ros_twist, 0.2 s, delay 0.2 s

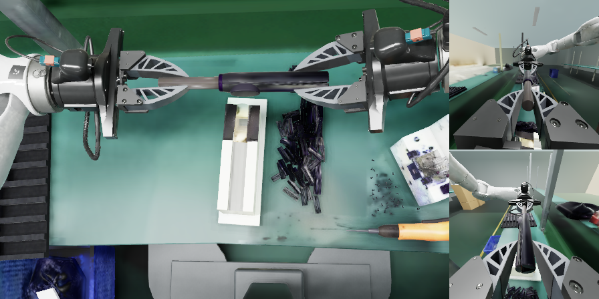R 353 -49 316, 0 94 -35, 100 0 0, 26. L 354 112 319, 1 -100 -2, -100 -1 1, 20. Camera 146 -2 865, 21 10 -97, 2 -100 -10

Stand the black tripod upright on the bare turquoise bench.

right_twist: {linear: {x: 0.001, y: -0.002, z: -0.001}, angular: {x: 0.00, y: 0.00, z: 0.00}}
right_gripper: {position: 0.000}
left_twist: {linear: {x: -0.001, y: -0.048, z: -0.001}, angular: {x: 0.00, y: 0.00, z: 0.00}}
left_gripper: {position: 0.020}
